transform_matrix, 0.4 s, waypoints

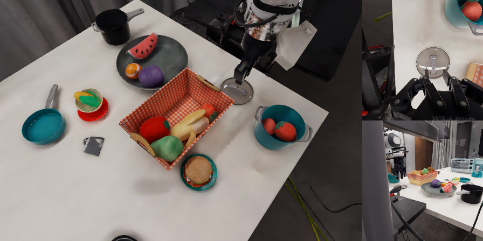R 385 54 76, 0 0 -100, 100 -4 0, 40. Camera 811 119 550, -37 -26 -89, -56 83 0
matrix: 0.045 0.999 -0.002 0.385 0.999 -0.045 -0.003 0.054 -0.003 -0.001 -1.000 0.076; gripper: 0.040

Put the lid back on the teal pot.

matrix: -0.011 1.000 -0.002 0.394 1.000 0.011 -0.004 0.054 -0.004 -0.002 -1.000 0.046
